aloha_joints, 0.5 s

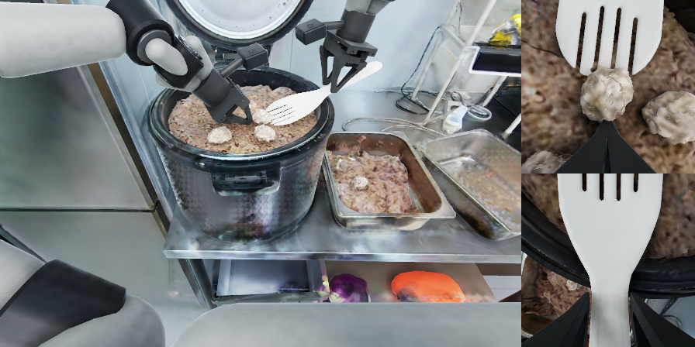R joints -92 26 -75 -60 21 5 -83, 580 -90 317, -7 21 -98, 95 32 0, 32. L joints 40 137 79 -118 101 38 -31, 512 86 272, 26 -56 -79, -91 -41 -1, 0. Torso joints 646. Base. Camera 65 61 571, 70 0 -71, 0 -100 0
[0.704, 2.385, 1.377, -2.066, 1.770, 0.665, -0.536, 0.00, -1.609, 0.455, -1.306, -1.047, 0.374, 0.085, -1.456, 0.36, 0.646, 0.000, 0.000, 0.000]

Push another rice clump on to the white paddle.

[0.706, 2.420, 1.334, -2.053, 1.847, 0.520, -0.488, 0.00, -1.613, 0.456, -1.311, -1.051, 0.386, 0.071, -1.438, 0.24, 0.646, 0.000, 0.000, 0.000]
